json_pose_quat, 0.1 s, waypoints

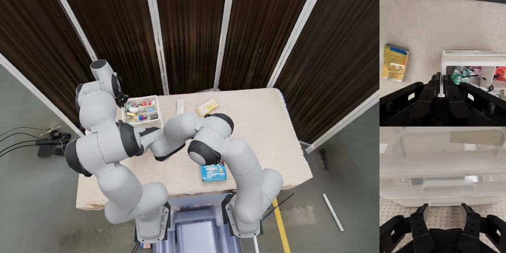R 426 293 47, 56 6 -83, 9 -100 -1, 54. L 557 406 241, 2 1 -100, 12 -99 -1, 5. Camera -147 25 1226, 48 -1 -88, -5 -100 -2
{"right": {"position": [0.426, 0.293, 0.047], "rotation": [0.017, -0.954, -0.044, -0.295], "gripper": 0.054}, "left": {"position": [0.557, 0.406, 0.241], "rotation": [0.005, -0.998, -0.061, -0.012], "gripper": 0.005}}

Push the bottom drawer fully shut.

{"right": {"position": [0.432, 0.290, 0.047], "rotation": [0.015, -0.955, -0.043, -0.294]}, "left": {"position": [0.554, 0.398, 0.233], "rotation": [0.000, -0.998, -0.066, 0.000], "gripper": 0.000}}
